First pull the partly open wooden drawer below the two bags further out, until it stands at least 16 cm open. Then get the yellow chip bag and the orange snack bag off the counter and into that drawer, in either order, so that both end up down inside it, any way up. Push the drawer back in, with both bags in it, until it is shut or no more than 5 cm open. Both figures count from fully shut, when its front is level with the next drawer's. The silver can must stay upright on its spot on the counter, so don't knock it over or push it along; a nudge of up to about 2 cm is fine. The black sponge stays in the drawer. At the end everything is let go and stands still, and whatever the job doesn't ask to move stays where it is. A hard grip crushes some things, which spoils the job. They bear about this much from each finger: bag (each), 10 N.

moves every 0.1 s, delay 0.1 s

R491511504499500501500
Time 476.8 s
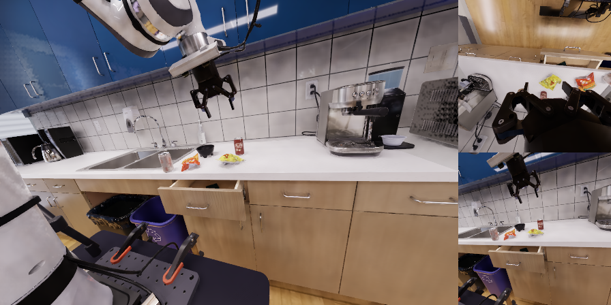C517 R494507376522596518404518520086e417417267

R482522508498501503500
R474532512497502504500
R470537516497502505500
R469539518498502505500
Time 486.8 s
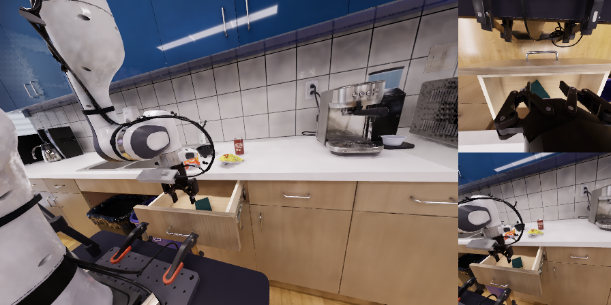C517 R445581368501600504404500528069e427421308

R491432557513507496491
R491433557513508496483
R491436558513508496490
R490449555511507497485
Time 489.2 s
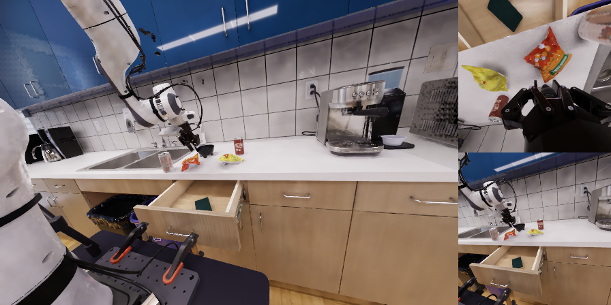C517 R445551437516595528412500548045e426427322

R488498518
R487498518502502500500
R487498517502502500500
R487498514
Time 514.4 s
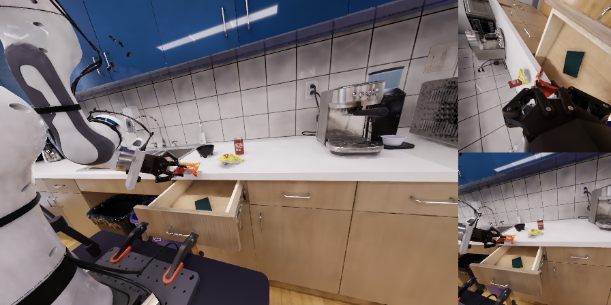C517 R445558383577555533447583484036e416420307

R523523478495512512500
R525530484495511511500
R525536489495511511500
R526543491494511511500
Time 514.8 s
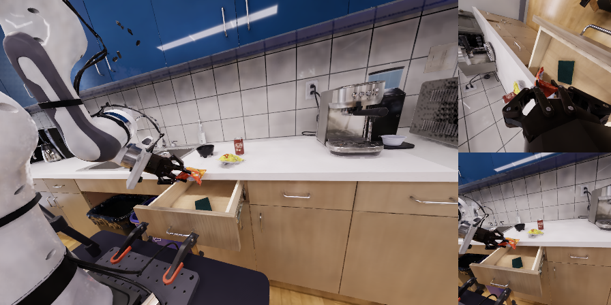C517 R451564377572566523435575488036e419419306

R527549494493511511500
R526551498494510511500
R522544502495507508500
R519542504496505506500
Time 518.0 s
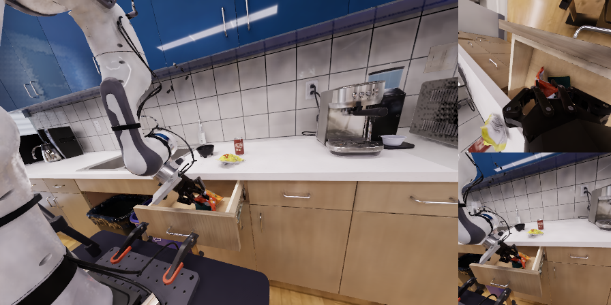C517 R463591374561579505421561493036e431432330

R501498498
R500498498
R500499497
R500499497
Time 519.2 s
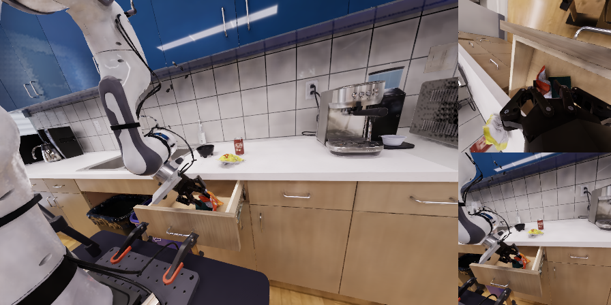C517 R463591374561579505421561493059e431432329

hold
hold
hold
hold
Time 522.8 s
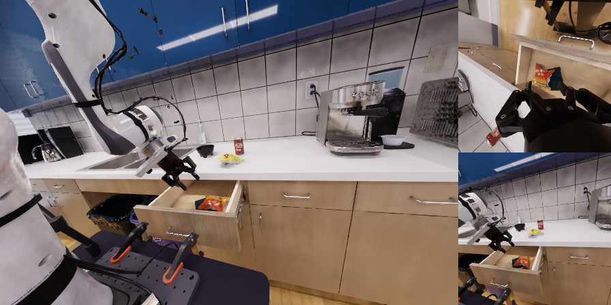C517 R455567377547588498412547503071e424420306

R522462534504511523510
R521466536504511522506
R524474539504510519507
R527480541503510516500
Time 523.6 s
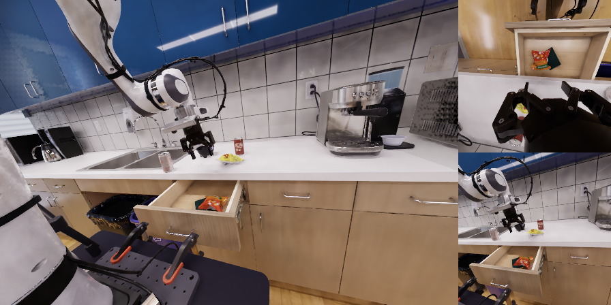C517 R466549393514599499404514523084e426418301

R526508536499507504500
R528510538499507504500
R529512539499508504500
R533511544499509505500
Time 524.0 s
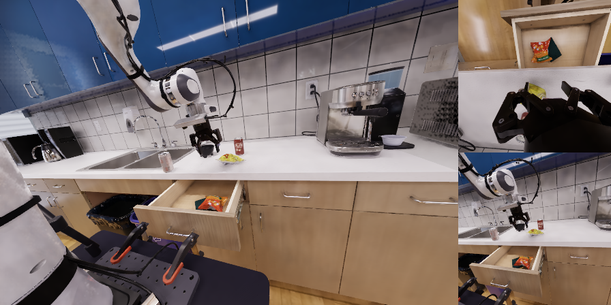C517 R473549403508600500405508532084e431422310

R528511536498507504500
R528513536498506503500
R526513534498506503500
R525512533499506503500
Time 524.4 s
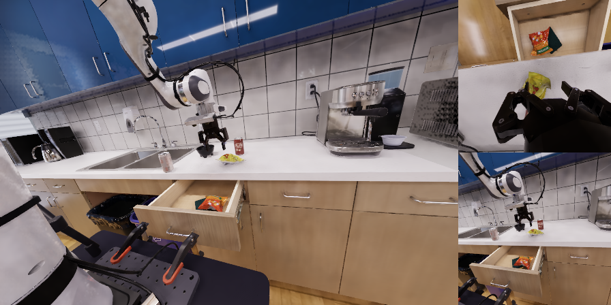C517 R480549412505600501407504538084e435425317

R524512530499506503500
R522511526499505502500
R519511522498504502500
R517511519498503502500
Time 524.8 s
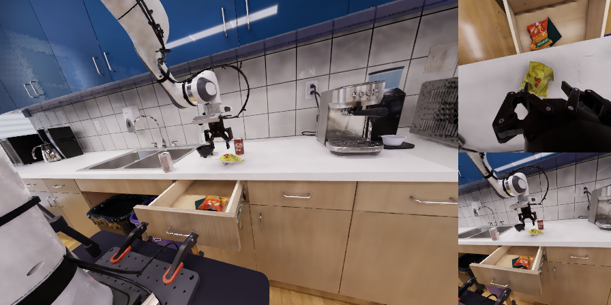C517 R485550418502600501409501542084e438429322

R515510517498503501500
R514510516498503501500
R513510515498503501500
R513510514498503501500
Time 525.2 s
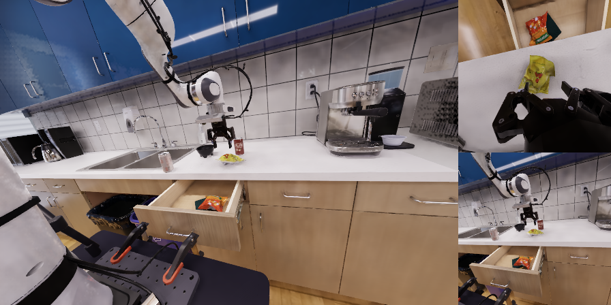C517 R487550421500600502410500544084e440431324

R513510513498503501500
R511510510
R509510508
R508510506
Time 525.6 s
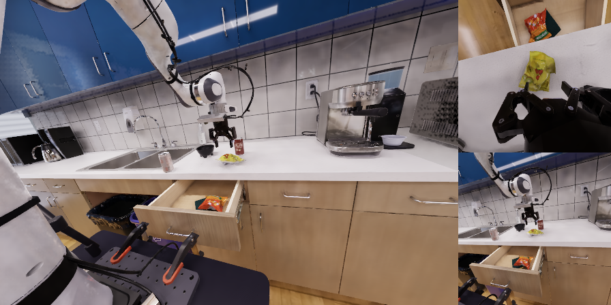C517 R488550423499600502411499545084e441432326

R507510506
R507510505
R506509505
R504507504
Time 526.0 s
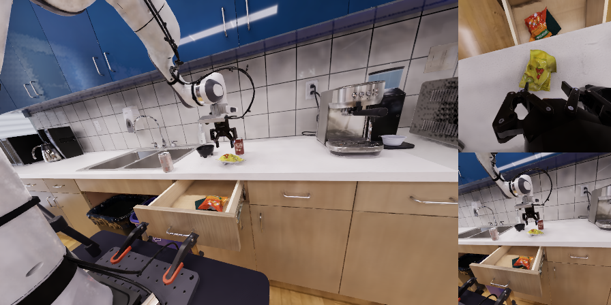C517 R489552424499600501411499546084e442434327

R502503503
hold
R498498500
R498497499
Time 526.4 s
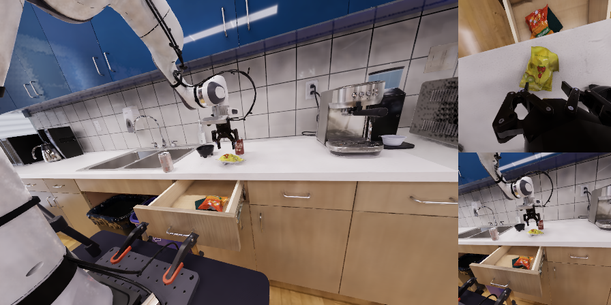C517 R490553425499600500411499546084e443435329

R498498498
R499498497
R500498497
R500498497
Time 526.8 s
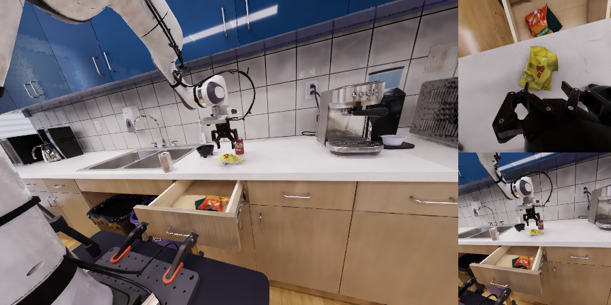C517 R490553425499600500411499546084e442435329

R499498497
R499498498
R499498498
R499499498
R499500498
R499500498
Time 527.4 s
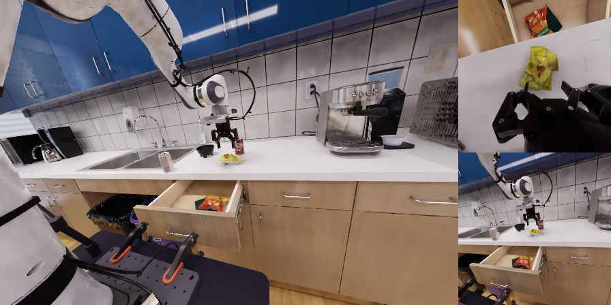C517 R490552425499600500411500546084e442435329

R499501498
hold
hold
hold
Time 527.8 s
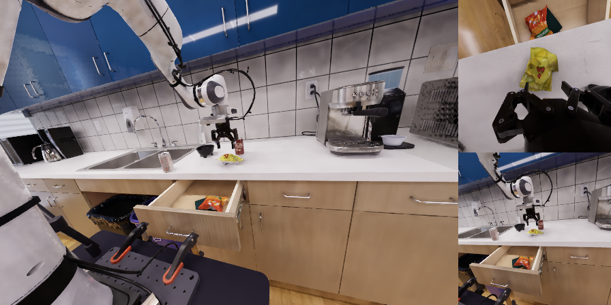C517 R490553425499600499411500546084e442435329

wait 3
R502511500
R503523500
R504530501501501499500
R506535503
R506532504
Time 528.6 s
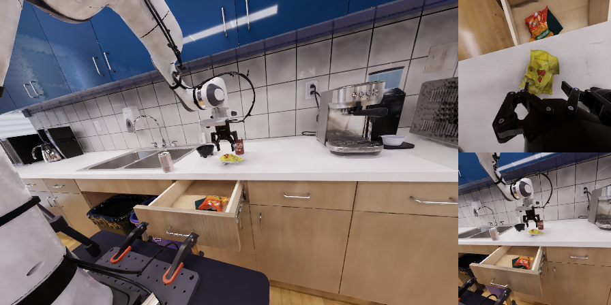C517 R489558423499600499412500547084e443436330

R507527505
R507522506
R507519506
R506514506
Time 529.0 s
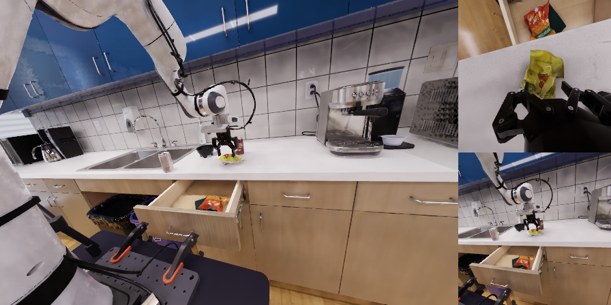C517 R489563423499600499412500547084e444437332

R506511506
R502510498501498500500
R498509490501496500500
R494509482501493500500
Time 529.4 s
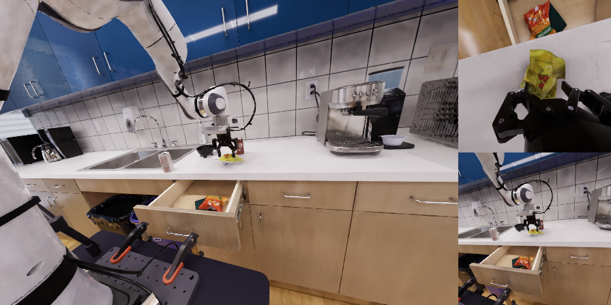C517 R489564423499600499412500547084e444438332

R491507475501491500500
R488507470500490500500
R487507468500490500500
R490507475500492500500
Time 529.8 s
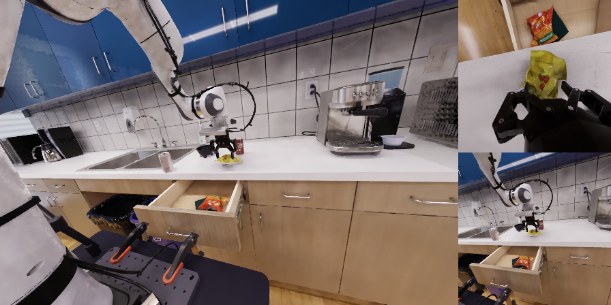C517 R487565418499600500409500541084e442435329

R491507477500492500500
R493506480500492500500
R494506482501492500500
R496506485501494500500
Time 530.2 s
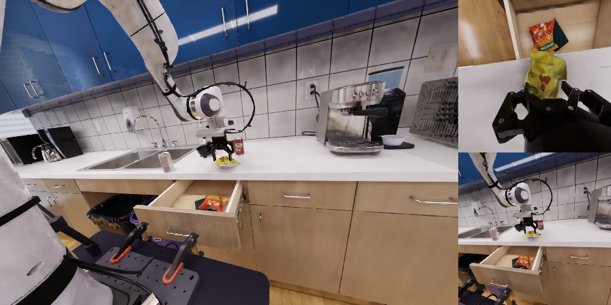C517 R483565411499600499407499535084e441432325

R497506487501494499500
R497505488500495499500
R497505488500494500500
R497505488500494500500
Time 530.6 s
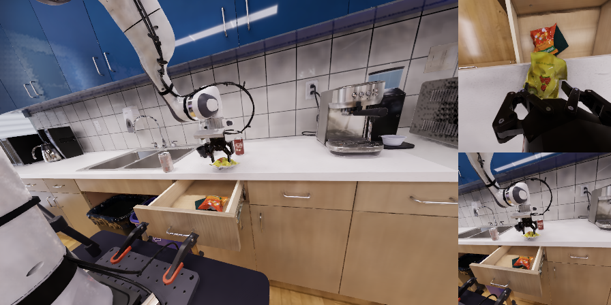C517 R482565408499600499406500533084e440430323

R498505488501494500500
R499505491501495500500
R500505494501496500500
R501505497
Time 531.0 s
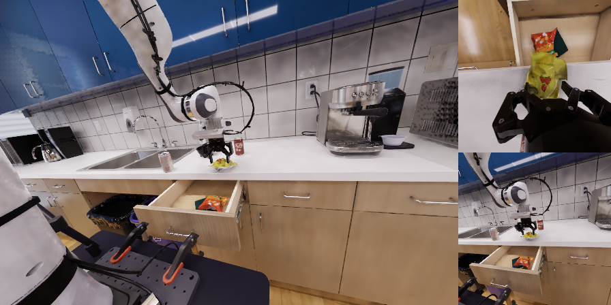C517 R481565406499600499405499530084e439429322

R502505499
R503505499
R503505499
R502504500
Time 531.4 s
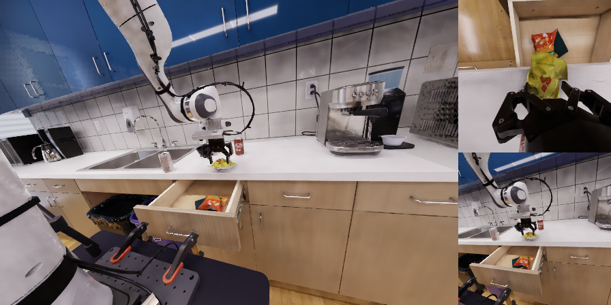C517 R481565405499600500404499529084e439429321

R502504500
R502504500
R502503500
R501503497
R500503494
R500503491
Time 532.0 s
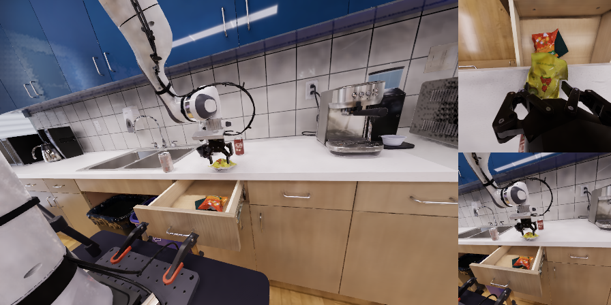C517 R481565405499600501404499528085e439429321

R499504488
R498504486
R497504485
R497504487
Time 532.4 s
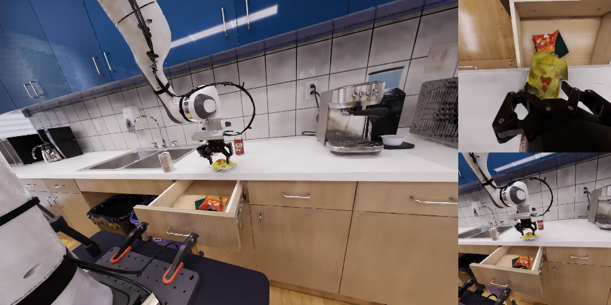C517 R481565403499600501404499528085e439428320

R497504487
R497504487
R497504489
R498504491
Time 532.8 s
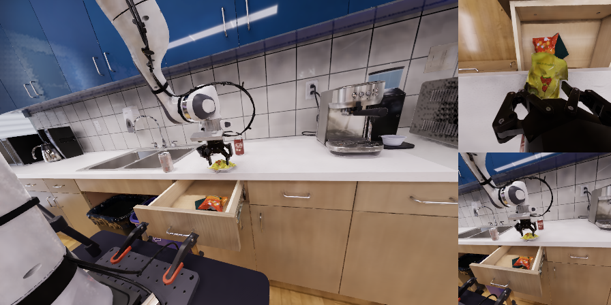C517 R480565401499600501404499528085e439427318

R498504494
R499504495
R499504496
R499503496
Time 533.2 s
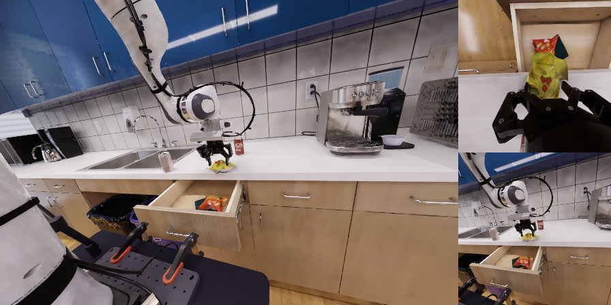C517 R480565400499600501404499528085e438427318

R499503496
R499503496
R499503496
R499503494
R498503492
R498503492
R498504493
R499504495
R500503496
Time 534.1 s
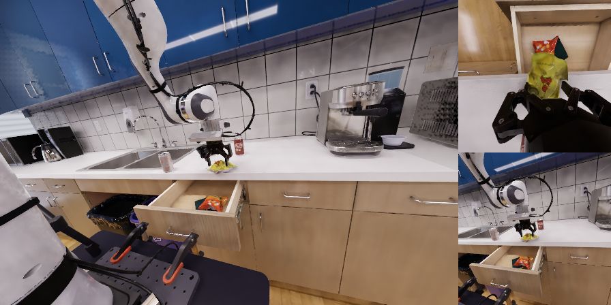C517 R479565399499600501404499528085e438426317

R500503497
R500503497
R500503497
R500503497
R500489499500502502500
R500474500501502503500
R499462502506505509500
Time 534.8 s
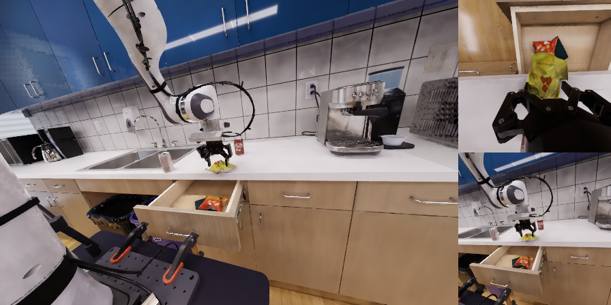C517 R480565399499600501404499528085e438425316

R497452503510508515500
R498450501513510520500
R499452497514510521500
R499462494515510522500
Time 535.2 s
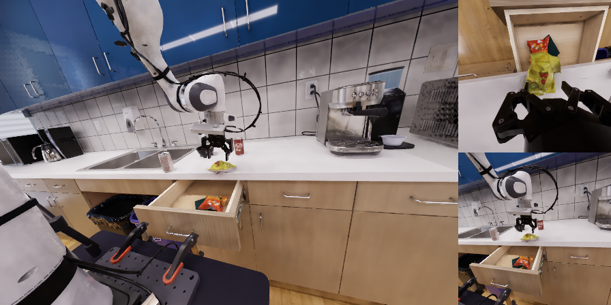C517 R481554398485598513408481535085e437423310

R498471493515510522500
R498478492515510522500
R499482491516509522500
R501483490516509522500
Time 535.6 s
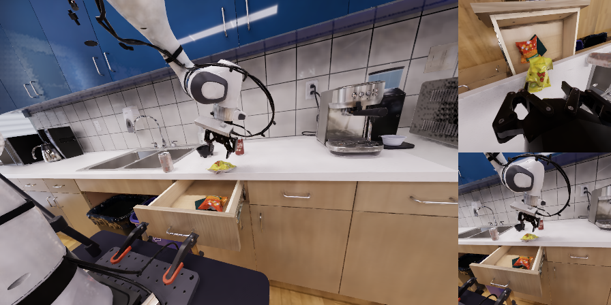C517 R482549394469591526417461540085e437421305

R503483490517510522500
R504483491517510522500
R505485493518510521500
R505488496518510521500
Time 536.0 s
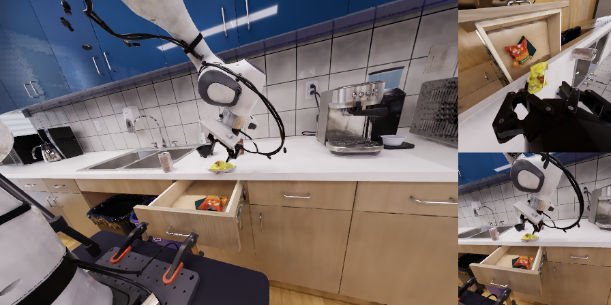C517 R483548387454576545434436541085e441421302

R506491498518510521500
R507498499518510522500
R509504500518510522500
R509515503518511522500
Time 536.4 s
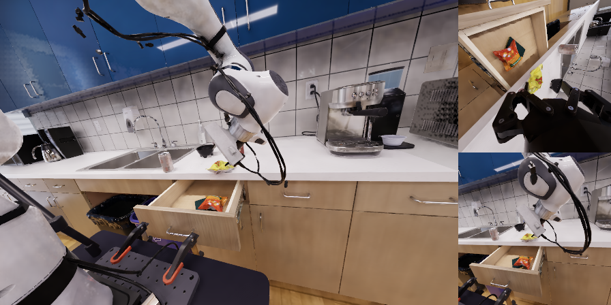C517 R483548383445558560453419536085e448424302

R509523505517510521500
R509519509514508515500
R510518512512507513500
R512513515511506511500
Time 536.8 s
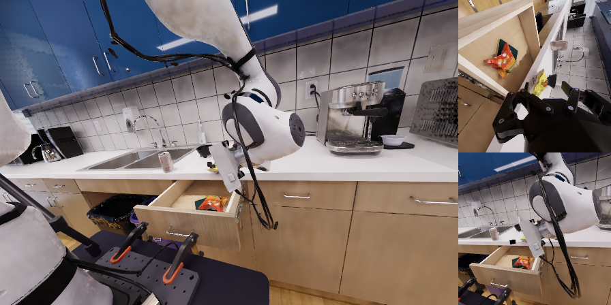C517 R482557380443541571471409529085e458430305

R513510516511505510500
R514508515510505508500
R514506514509504507500
R514504513508504506500
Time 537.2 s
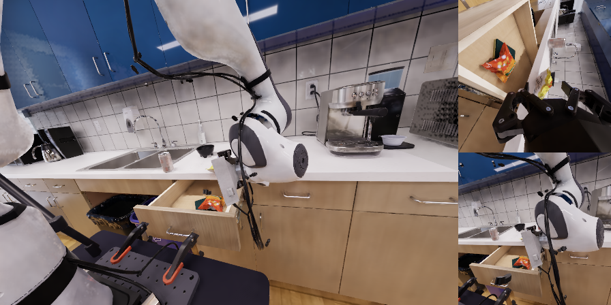C517 R482561380442533575480405525085e465435307

R514502513508503505500
R514502514508504505500
R513502514508504505500
R513502513507503505500
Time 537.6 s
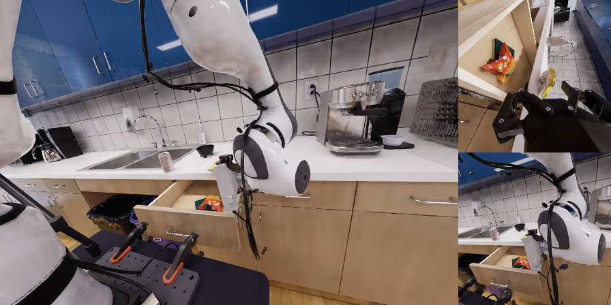C517 R482564380443527577485404522085e469439308

R513499513507503503500
R513496513506502502500
R513494513505502501500
R513493513505502501500
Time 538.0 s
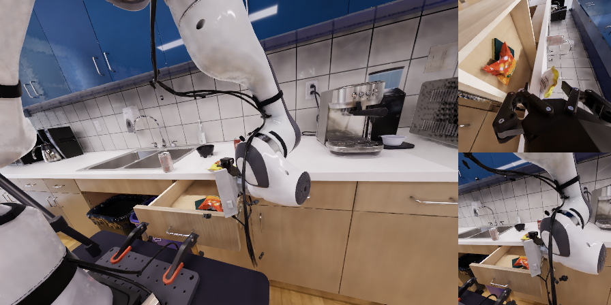C517 R482566380443524579488403521085e472441309

R513492513505502501500
R511494511504501501500
R507498506
R503500503
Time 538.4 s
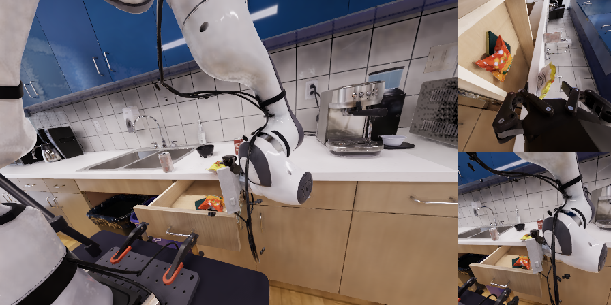C517 R485564384444520580488402517085e473442310

hold
hold
hold
hold
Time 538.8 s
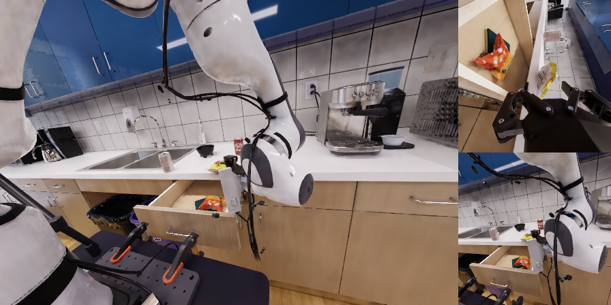C517 R486564384444520581489402516085e473443310

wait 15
R498501499
hold
hold
hold
hold
hold
R495500508
R490501515
R490501515
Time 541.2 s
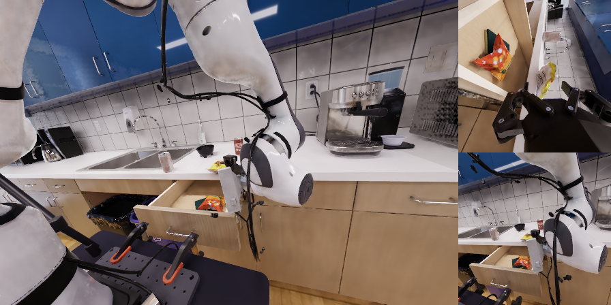C517 R485564384444519581489402516085e473443310

R487502519
R488503519
R488504519
R491505515
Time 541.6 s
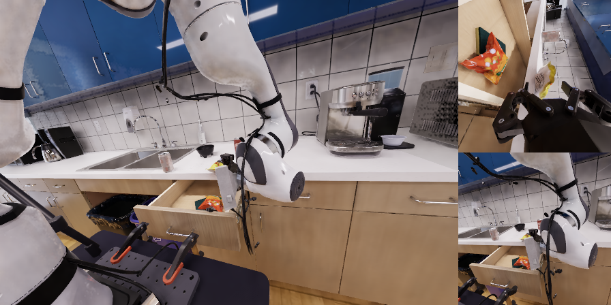C517 R481563389443518580490402515085e472443312

R493505513
R494505512
R494505512
R495505510
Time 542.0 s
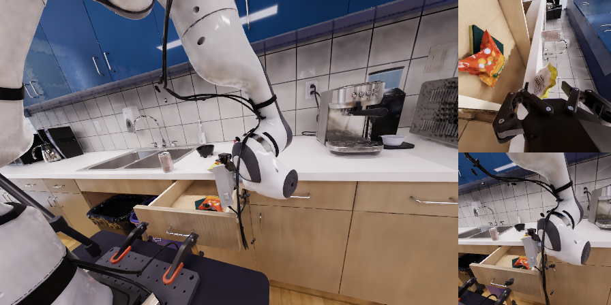C517 R479563391443518580490402515085e472443313

R495505510
R495504511
R495504511
R495504509
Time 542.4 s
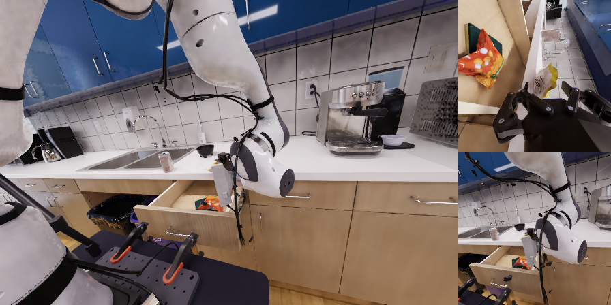C517 R478563393443518580490402515085e471443313

R497504507
R498505506
R499505505
R499505505
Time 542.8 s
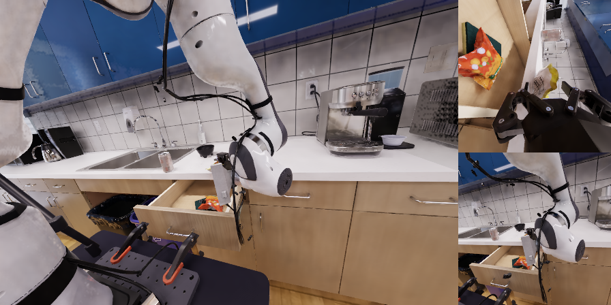C517 R478563394444518580490402515085e471443314

R498504504
R498502503
hold
hold
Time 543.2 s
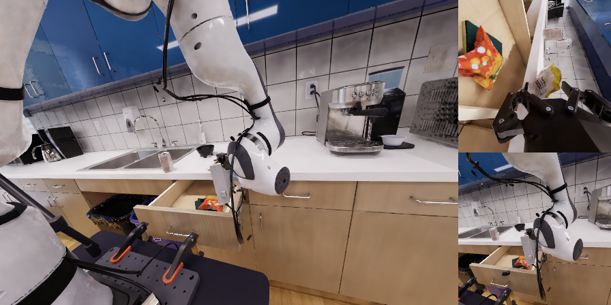C517 R477564395444520580489402517085e470443314

hold
hold
hold
R501500499500500500467
R501500499500500500467
